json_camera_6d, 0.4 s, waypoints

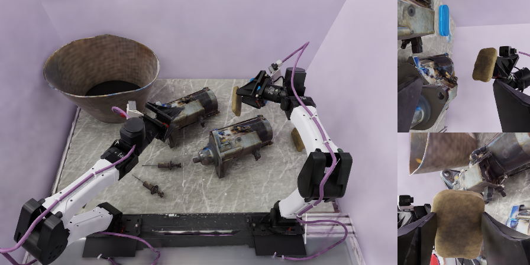R 154 -140 886, -78 -31 54, 44 35 83, 53. L -85 -51 839, 45 -63 63, 29 -56 -77, 88. Camera 960, 3 -52 -86
{"right": {"position": [0.154, -0.140, 0.886], "rotation": [0.450, -0.883, 0.134, 0.436, 0.348, 0.830], "gripper": 0.053}, "left": {"position": [-0.085, -0.051, 0.839], "rotation": [-0.847, -0.528, 0.069, 0.289, -0.565, -0.773], "gripper": 0.088}}

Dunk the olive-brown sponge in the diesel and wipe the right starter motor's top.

{"right": {"position": [0.049, -0.139, 0.829], "rotation": [0.387, -0.780, 0.492, -0.011, 0.530, 0.848], "gripper": 0.035}, "left": {"position": [-0.029, -0.089, 0.804], "rotation": [-0.780, -0.552, 0.294, 0.055, -0.529, -0.847], "gripper": 0.088}}
